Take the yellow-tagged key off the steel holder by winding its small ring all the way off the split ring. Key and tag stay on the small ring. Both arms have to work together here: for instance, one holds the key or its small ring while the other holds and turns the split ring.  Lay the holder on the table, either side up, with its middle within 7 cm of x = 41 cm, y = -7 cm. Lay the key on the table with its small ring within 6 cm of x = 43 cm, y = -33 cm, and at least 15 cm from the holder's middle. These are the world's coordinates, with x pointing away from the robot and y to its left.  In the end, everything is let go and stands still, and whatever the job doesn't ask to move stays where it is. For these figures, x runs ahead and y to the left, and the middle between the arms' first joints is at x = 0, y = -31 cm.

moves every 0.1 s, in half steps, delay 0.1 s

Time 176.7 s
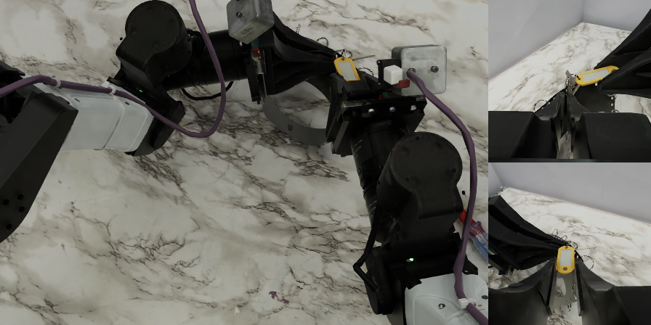C568 R525657343486506599599508514021 L524664352599488511510496401002

R474506494496490502490 L504498498
R482504494496488500490 L504498498500496500499
R492502497494486496490 L504498498500490500499
R498502496493482494490 L503498497500484500499
R506500498495480493490 L504496498500480500499
R511494500500480494490 L503490501503480501499
R513488501501480491490 L502484504504476505499
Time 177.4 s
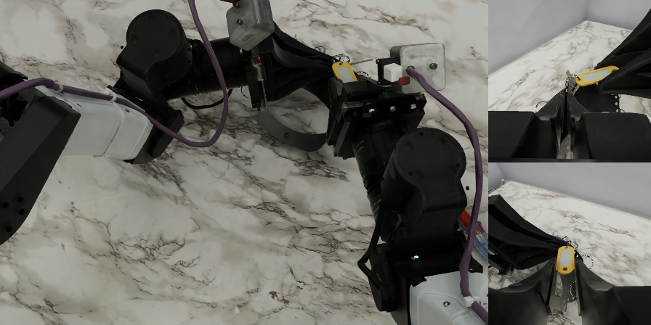C568 R525658343481510598598507518021 L524666351598489517516494402002

R514486503500480489490 L501482502503474507499
R515486505500480489490 L500482500501470513499
R518486506502480488490 L501482502499468518499
R519486503504480490490 L501482502498470520499
R519488503506482489490 L500482500498472522499
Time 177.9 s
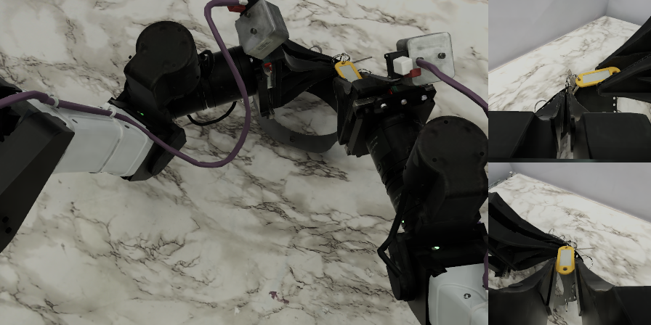C568 R527658344471512595596504528021 L524665351594498535535494406002

R514490503504484490490 L500484500500476520499
R512494502505484491490 L498486496499480518499
R509494501504488494490 L498486496500488511499
R506494500502490495490 L498488496503494507499
R506492500503492497490 L498484496
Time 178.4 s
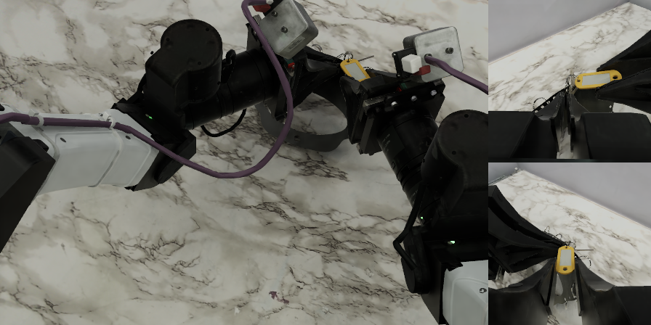C568 R528658344468512594595502532021 L525666351589508544545495411002

R506490500505492496490 L498482496506500500499
R504488500506494498490 L497480497506502500499
R505486502506496498490 L496478500506500500499
R503486503 L497478499506500500499
R505486502 L498480501506502498499
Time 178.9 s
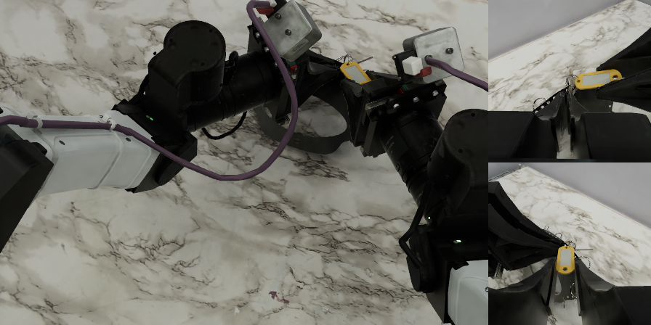C568 R528658344464512592593500536021 L524665351589509545545496411002

R505490502 L500484500
R507494501 L501488497
R507496501 L501490497
R507496501 L501490497
R507496501 L501492497
R507496501 L503492497
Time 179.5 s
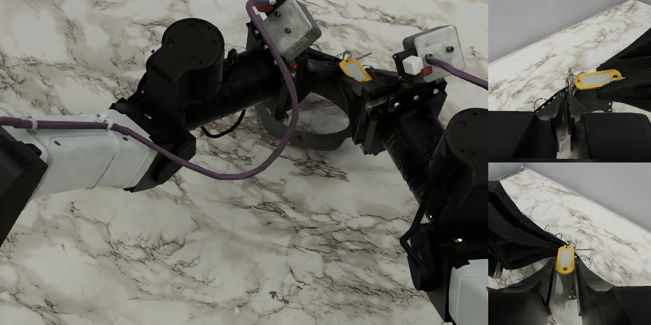C568 R527657344463511592593500537021 L524664351589508545546497411002

R507498501 L503492497
R507498501 L503494497
R507498501 L503494497
R506500500 L503494497
R506500500 L503496497
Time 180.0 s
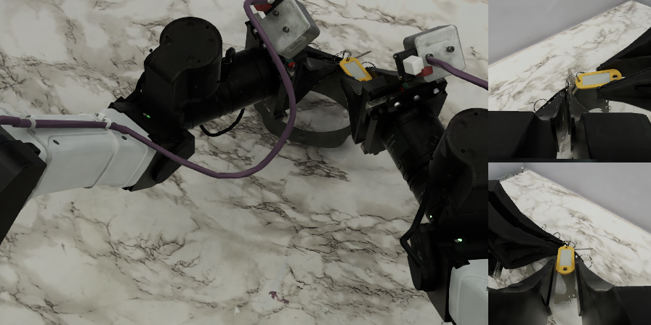C568 R527657344463511592593500537021 L524664351589507545545497411002

R506500500 L503498497
R506502500 L503498497
R504502500 L503498497
R504502500 L503498497
R506502500 L503498497
R504502500 L503498497
R504502500 L503498497
R504502500 L503500497
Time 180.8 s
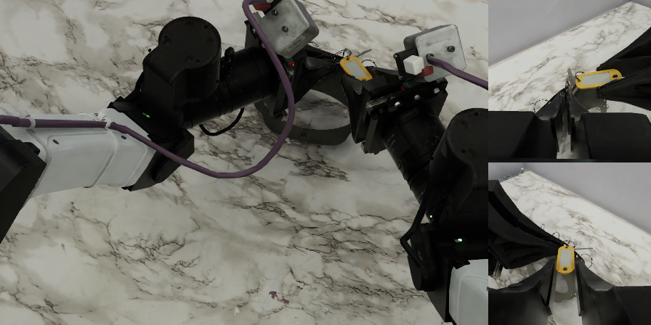C568 R527657344464510593593499537021 L524663351589507545545498411002

R504504500 L503500497
R504504500 L503502497
R504504500 L503502497
R504504500 L503502497
R503500501493502499490 L502502499495500513499
R501496502488502496490 L500500500488498524499
R500496504482500494490 L501498502482496536499
R499488507482500492490 L501490508483496542499
R498484510483500490490 L501490508482494546499
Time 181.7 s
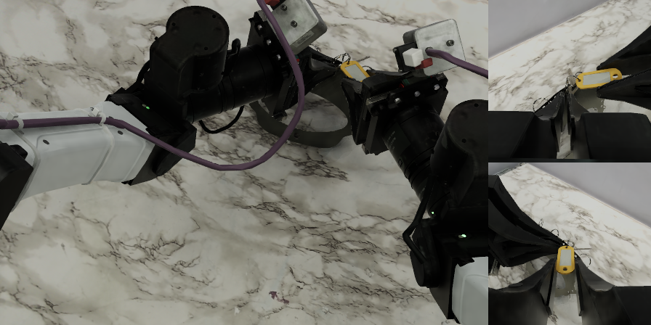C568 R528656344465517592593501536021 L524663351588519543544497410002

R493494505480498489490 L497500508480494550499
R490502502478496490490 L492512506478492552499
R485504500476494490490 L486520504477490555499
R480502500478492490490 L485524500477492555499
R480502500478492490490 L485534500476492556499
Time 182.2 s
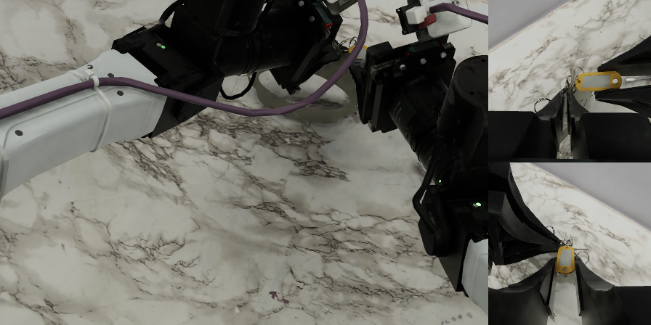C568 R529651347467525591594501534021 L525658353580543543547499412002

R482514494481492491490 L488546496478496546499
R483530490481492491490 L488562492482498536499
R479538487484490494490 L485570489486498528499
R481530491489490494490 L487560490489498520499
R483520496494492496490 L492548497493498514499
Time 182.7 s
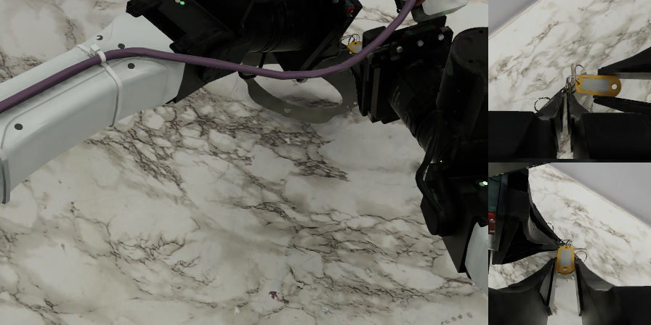C568 R528652346468533589594501534021 L524658352572557539548500412002

R487514499496492495490 L496542502495498513499
R487510501498492496490 L497538503496498510499
R486506504499494498490 L496532506498498510499
R484500504503494501490 L492524508499498507499
R486492504503496503490 L492516506500496504499
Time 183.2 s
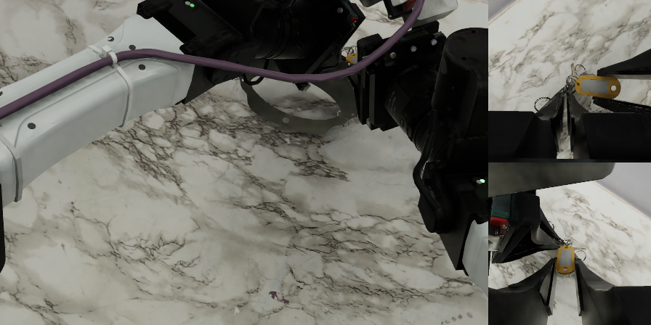C568 R528655345468538587594499535021 L525662351571560537547499412002

R486484504506496504490 L492508506
R488480503506496504490 L493504505
R488480503506496504490 L493504505
R488482503506496504490 L493504505
R489482505506496504490 L493504505
R489482505506496504490 L493504505
R488482503506496504490 L493504505
R490482502506496504490 L495504504
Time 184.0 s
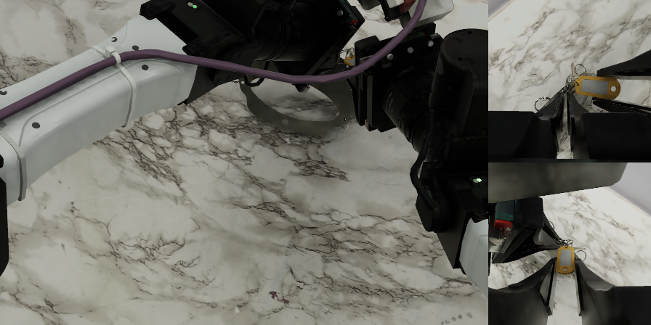C568 R528656346468538587594499535021 L524663351570561538548500412002

R490482502505496502490 L495504504
R490482502505496502490 L495504504
R490482502505496502490 L495504504
R492482501505498502490 L495504504
R492482501505498502490 L495504504
R490482502505496502490 L495504504
R490482502505496502490 L495504504
R490482502505498502490 L495504504
R490482502505496502490 L495504504
R497490499506498515490 L497500503506500493499
R503496497509500522490 L496496502509500485499
R507502495510500528490 L496494502511502480499
R507502495509500527490 L498492501509502481499
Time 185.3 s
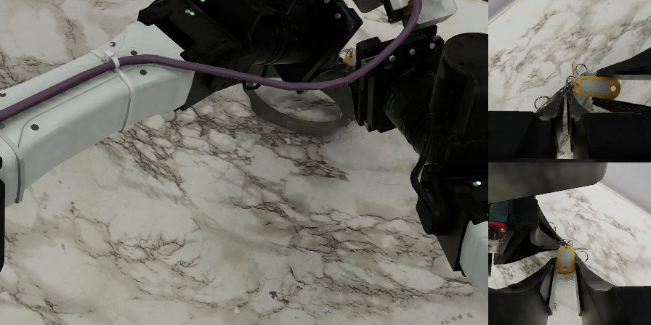C568 R528657345465534587593505535021 L524664351572557540548501412002

R512494497513502531490 L502482504514504470499
R516494498518504538490 L502480504517504463499
R516498496521504541490 L500482500518506456499
R517496499526508541490 L501480502519506451499
R518490501531510537490 L502474504522506448499
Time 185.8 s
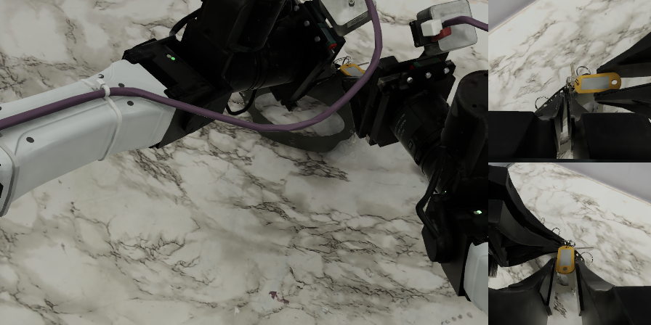C568 R528660344461522590592519535021 L524667350580541544547501412002

R519484503534512536490 L502468504523506445499
R520480502528510525490 L503464503517506458499
R523480503520508518490 L505466502512508471499
R526488500510508509490 L508476499506508482499
R523502497502508506490 L506490493501508491499
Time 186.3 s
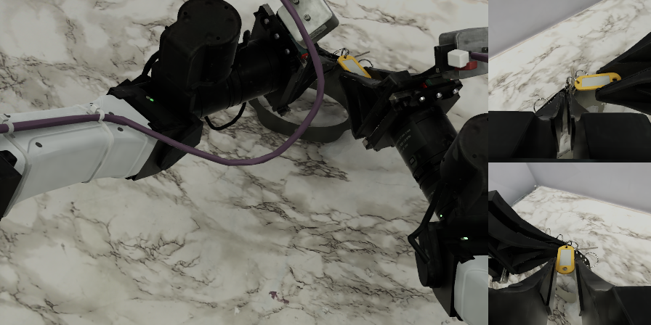C568 R528656345462503592590526536021 L524662352586518548548501413002

R522516495498506505490 L502504490496508495499
R521520493495506504490 L502510490495508498499
R519520494494506502490 L501512491495508498499
R518520497496506500490 L501510493496506500499
R515516500496506500490 L500506496
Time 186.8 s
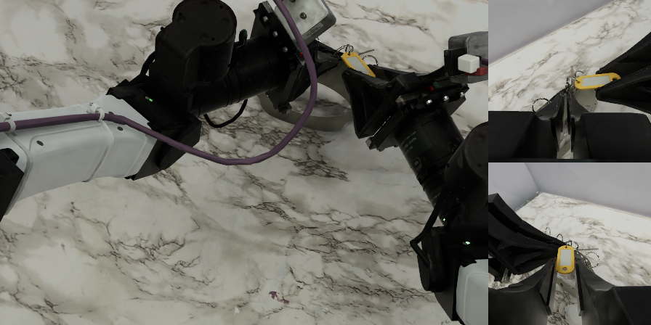C568 R528657344462502593589528536021 L524663351588516545546499411002

R514510503
R514508503
R514508503
R514508503
R510508502
R508508503
R507508501
R508508503
R507508501
R507506501
R505506502
R505506502
R505506502
R505506502
R505506502
R503504501
R503504501
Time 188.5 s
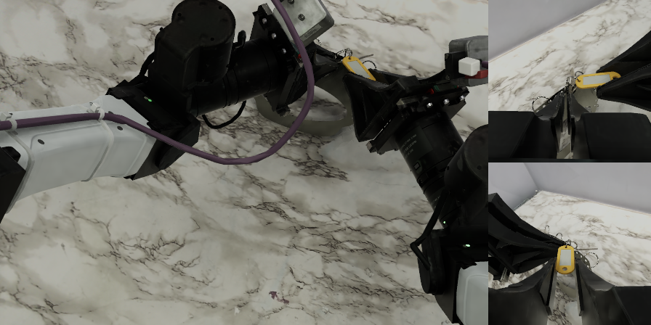C568 R529657344463502593589528535021 L524663351588517544545498411002

R503502501 L500496500
L500496500
L500496500
L500494500
L500494500
L500494500
L500494500
L500496500
L500496500
L500496500
L500496500
L500496500
L500496500
L500496500
L500496500
R501500502 L500496500506500489499
R503500503500498504490 L500498500510500478499
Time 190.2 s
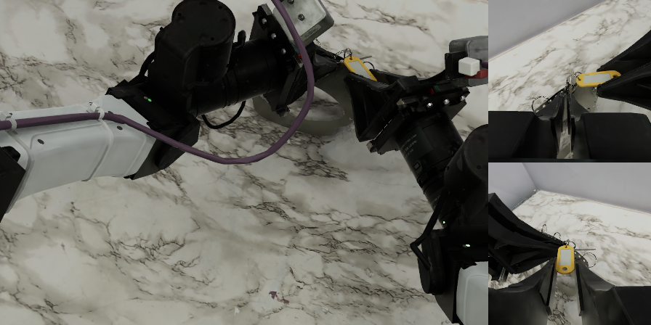C568 R529657344463503593590528534021 L524663351588517544545498411002

R503502503 L500498500517500467499
R506502504499498507490 L503500501520502459499
R506500504498498510490 L504498500521502457499
R506496504498498510490 L502492499523504456499
R504490505499498509490 L500486500516502465499
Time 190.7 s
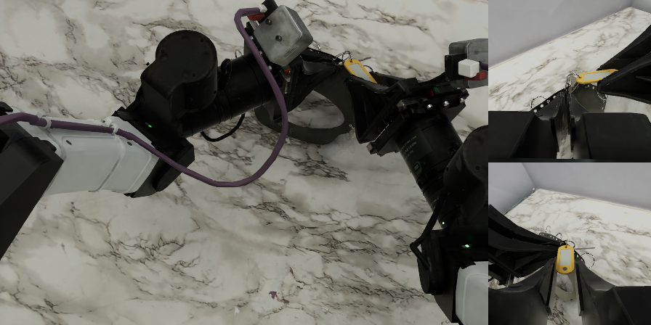C568 R530659344464503593589530534021 L524665351589495545545497411002

R504492505499498507490 L497486499512502476499
R502492504500498506490 L497488497507502486499
R502494504499498507490 L497490497505502491499
R499496503499498507490 L498492496503500492499
R501498502498498505490 L498496496504500494499
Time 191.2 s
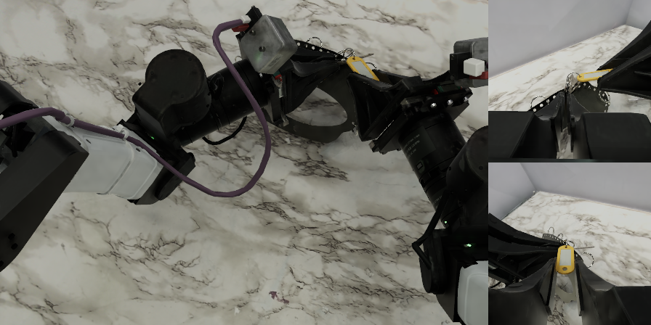C568 R530658345464502593589530534021 L524664352589489545545497411002

L499496498504500494499
hold
hold
hold
hold
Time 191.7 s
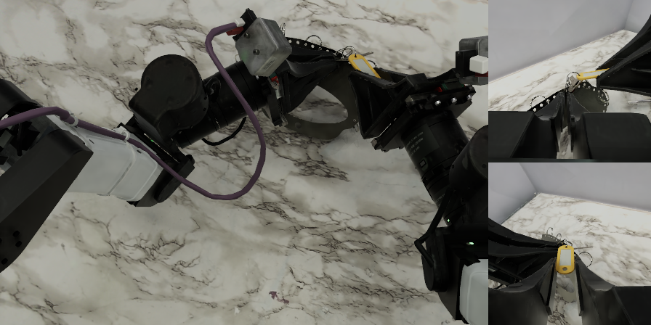C568 R531658345464502593588532534021 L524663352588485544544497410002

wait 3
R500502500498498505490 L500502500
R503500503496498510490 L499502503
R505502502494498516490 L497502503
R508504503491500519490 L496502506498498501499
R505504502494500516490 L496502506
R504504500496502510490 L496504506
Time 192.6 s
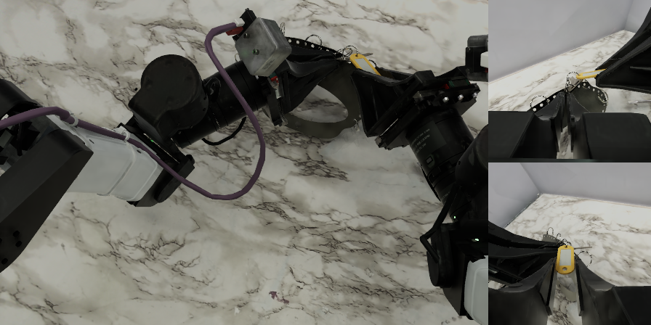C568 R531658345463502593585540533021 L524663352588485544545497410002

R504502500 L496502506
R504502500 L498502505
L498502505
L498502505
L498502505
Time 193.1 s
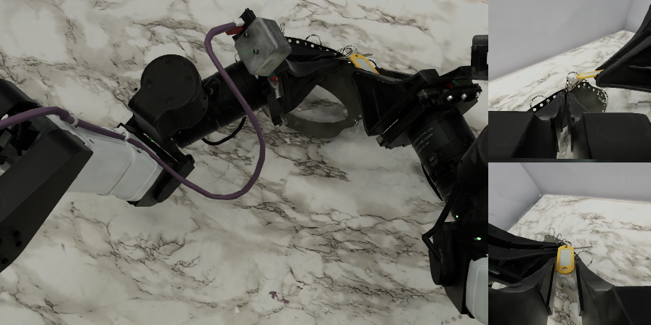C568 R531658345462503593584543533020 L524663352588485544545497411002

L498502505
L497502503
L497502503
L497502503
L497502503
L497502503
R503500497 L497502503
R504500494 L497502503
R505500491 L497502503
R506500489 L497502503
R505500491 L498502505
R506498493 L498502505
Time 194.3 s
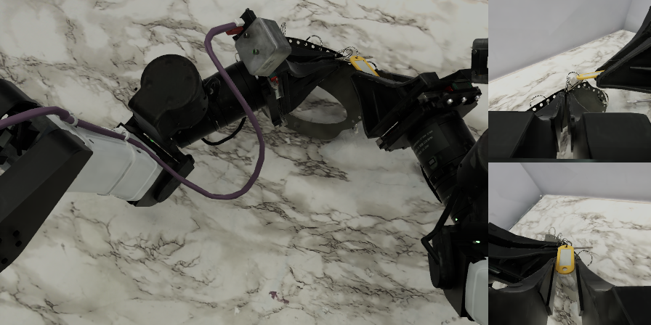C568 R531659345463502593584543533020 L524663351589485544544497410002

R504498494 L496500506
R504498494 L496500506
R504498494 L496500506
R505498496 L496500506
R505496496 L496500506
R505496496 L496500506
R505496496 L496500506
R505496496 L496500506
R505496496 L496500506
R505496496 L496500506
R505496496 L498500505
R504494500489496494490 L496500506500494500499
R505490507479490487490 L494500507500492500499
R506482510475488482490 L494502507500492500499
R508478510476486478490 L494500502
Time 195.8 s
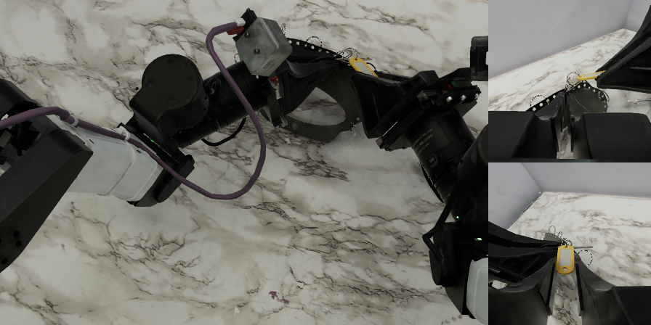C568 R531659346460510591584543533020 L523664352588486546546496411002

R512478504477488477490 L497502499
R514474503479488476490 L500502494
R516472502481490475490 L501502493501502502499
R517470504481490475490 L501504491
R518472501488494481490 L502504490
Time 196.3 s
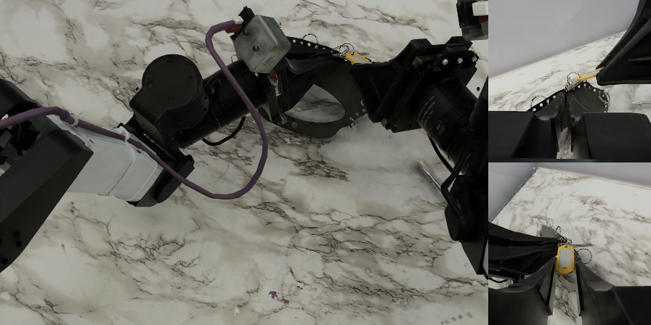C568 R530658347455527585586538533020 L523664353587486548548496412002

R518472501494496485490 L502504490
R517474499501498491490 L502504490
R518474501503500492490 L501504491
R516472502504500494490 L501504491
R517470504505500496490 L501502493
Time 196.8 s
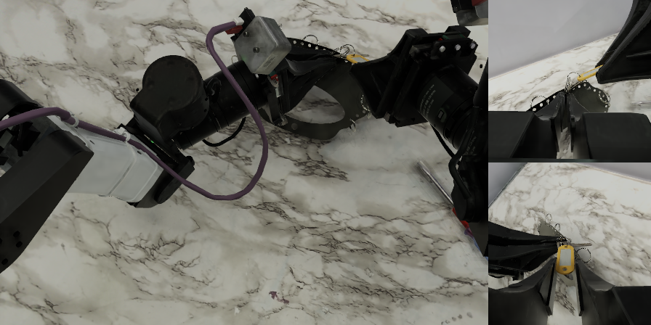C568 R530658347454531583587537534020 L523664353587487548547496412002

R517470504507500495490 L502500495
R515470505507502497490 L500500496
R513472505507504497490
R513472505507504497490
R514470507508504499490
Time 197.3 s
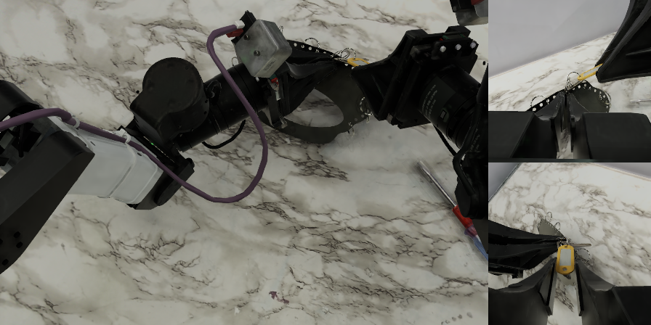C568 R531659346454533582587536534021 L523665352587487547547496412002

R514470507508504499490
R512472508508504499490
R510472509508504499490
R510472509508504499490
R510474509508504499490
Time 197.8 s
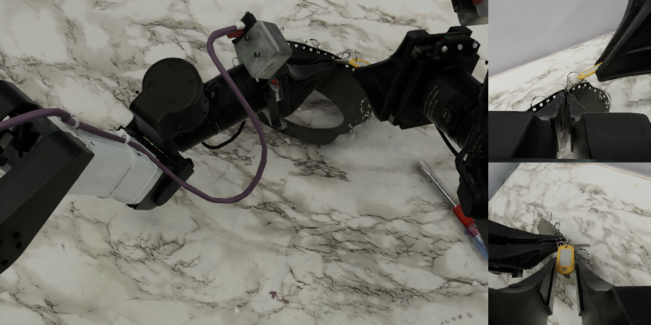C568 R531658346454533582587536534021 L523665351588487546546496411002

R508476510508504499490
R508478510508504499490 L499502503
R508478510508504499490 L499504503
R508478510508504499490 L499504503
R508478510508504499490 L499504503
R508480510508504499490 L499504503
R508480510508504499490 L499504503
R508480510506504500490 L499504503
R508480510508504499490 L499504503
R508480510508504499490 L499504503
R506480510508504499490 L499504503
R506482508506504500490 L499506503
R506482510506504500490 L499506503
R506482508506504500490 L499506503
R506482508506504500490 L499506503
R506482508506504500490 L499506503
R506484508506504500490 L499506503
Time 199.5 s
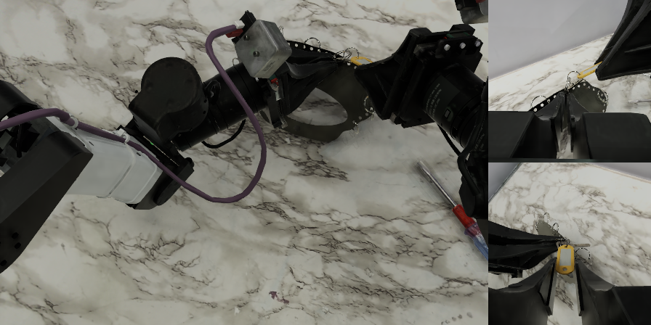C568 R532657346454533583587536534021 L523663351588485546546497411002

R506484508506502500490 L499508503
R506484508506502500490 L499508503
R506484508506502500490 L499508503
R506484508506502500490 L499508503
R506484508506502500490 L499508503
R506484508506502500490 L499508503
R506486508506502500490 L499508503
R506486508506502500490 L499508503
R506486508506502500490 L499508503
R505486507506502500490 L499508503
R505486507506502500490 L499508503
R505486507506502500490 L499508503
R505486507506502500490 L499508503
R505488507 L499508503
R505488507 L499508503
R505488507 L499508503
R505488507 L499508503
R505488507 L499508503
R504490505 L499508503
R504490505 L499510503
R504490505 L499510503
R504492505 L499510503
R504492505 L499510503
R503492503 L499510503
R503492503 L499510503
R503492503 L499510503
R503494503 L499510503
R506492500 L499510503
R511492495 L499510503
R516492491 L499510503
R518492486 L499510503
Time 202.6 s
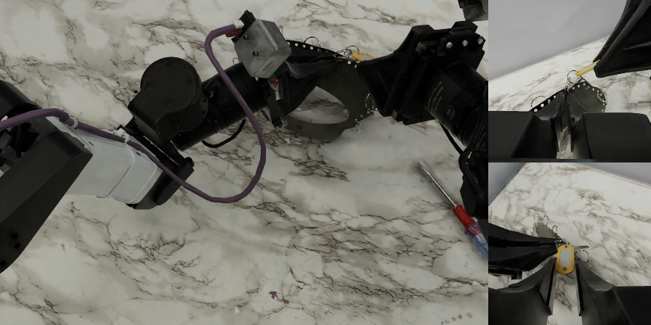C568 R532656347454531583587535535021 L523663351588485545546497411002

R518494486 L499512503
R517498489 L499514503
R514500492 L496518506
R512504493 L495520509495498504499
R512504493 L495520509495498504499
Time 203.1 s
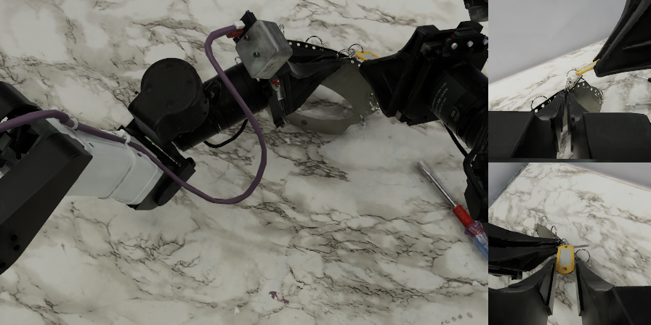C568 R533655346455530584587535535021 L524662351588484545545498411002

R512504493 L495520509495498504499
R512504493 L495520509495498504499
R512504493 L495520509495498504499
R512504493 L494520507495498504499
R512504493 L495520509495498504499
R512504493 L495520509495498504499
R512504493 L495520509495498504499
R512504493 L495520509495498504499
R506498489500500494490 L495518509488496518499
R499492487502498488490 L495516509483496531499
R494488485504498483490 L497516508477494544499
R489490483503500481490 L496522506475494549499
R488504481499500483490 L495536509477494544499
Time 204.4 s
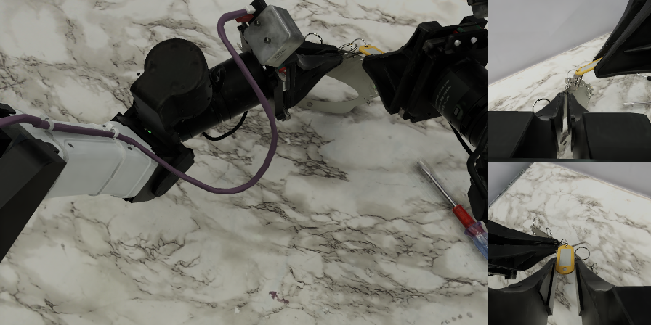C568 R533650346456528585589529537021 L525656351589495545545500411002

R481520480495500483490 L492554508474494546499
R475532476493498483490 L490566506471492549499
R472534475491498484490 L489568505472492546499
R466526475493496483490 L486558504471490551499
R459518474495494483490 L484550504470490554499
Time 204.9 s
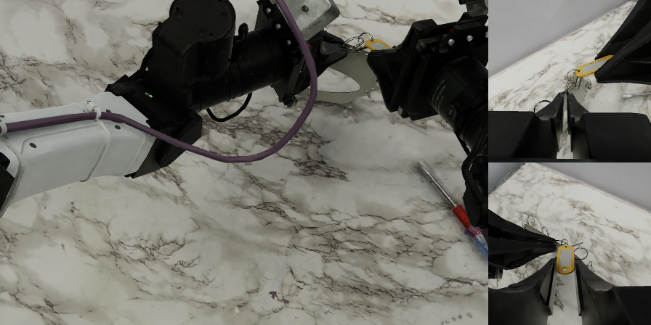C568 R534649346462529588592519534021 L526656351588515544545501411002

R459516474496492486490 L483550505474490548499
R460520471492490492490 L478552500480490536499
R456526473490488498490 L475558497483490527499
R457526475489488500490 L477560501487490521499
R460524476491488499490 L479556502488490518499
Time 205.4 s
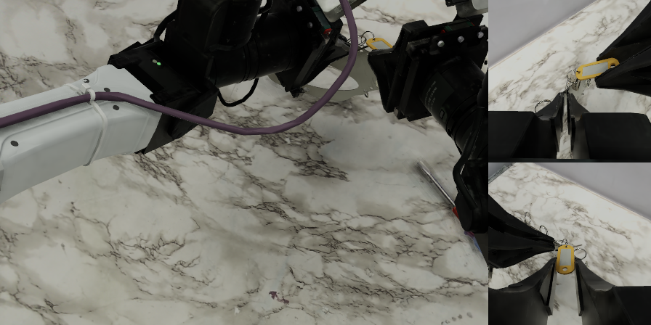C568 R533649346465530589594513533021 L526655351585529543545501411002

R460522478492490501490 L480552504490490517499
R460522478492490501490 L480552504490490517499
R460520478492490501490 L481550506490490517499
R460518478492490501490 L481548506492490516499
R461518479492490501490 L481548506492490516499
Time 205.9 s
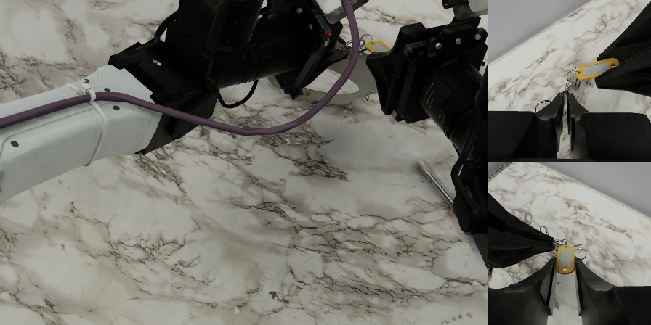C568 R533649346465531588594513533021 L526656351585530543545501411002

R461516479492490501490 L481548506492490516499
R463516479492490501490 L481548506491490515499
R461516479492490501490 L481548506491490515499
R461516479494490500490 L481548506491490515499
R461516479494490500490 L481548506491490515499
R461516479492490501490 L481546506491490515499
R463516479492490501490 L481548506491490515499
R461516479492488501490 L481548506491490515499
R500500500500500500490 L500500500500500500499
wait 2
R495502498 L498504501
R494504496 L497508499
R494504496 L497508499
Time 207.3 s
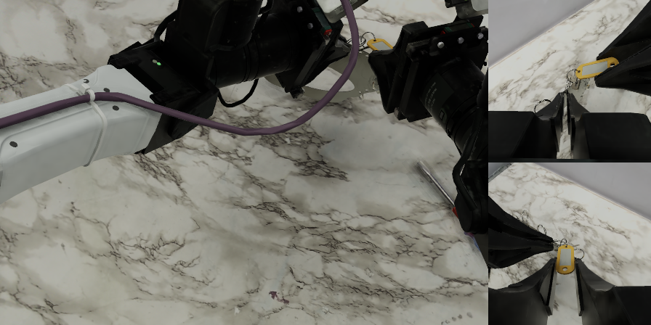C568 R534649346465530589594513532021 L526655351585529544545502411002

R494506496 L497510499
R492506497 L497508499
R494506496 L497508499
R494506496 L497508499
R494504496 L497508499
R494504496 L497508499
R495500493497494503490 L497508499
R494496490495488504490 L497508499
R491492489497488503490 L497508499
R486488486498488501490 L497508499
R479486487499490498490 L498508501
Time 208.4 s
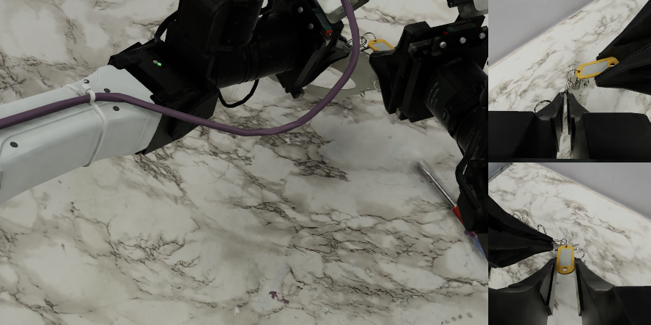C568 R534649346464530588593513533021 L527655351585529543545502411002

R474484485498490496490 L496508502
R470484484501492493490 L496508502
R465484484503492492490 L494508502
R459486485504492490490 L495510504
R456490484504492490490 L495512504
